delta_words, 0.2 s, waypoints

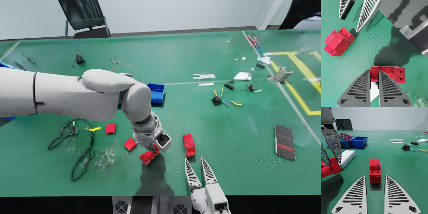R 112 570 90, -11 50 86, 99 0 12, 53. L -46 558 149, 10 99 -10, -70 0 -71, 23. Camera 630, -4 85 53, 100 5 0

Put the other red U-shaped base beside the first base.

R right 0 open 1 L right 19 down 1 away 10 ccw 10 close 23
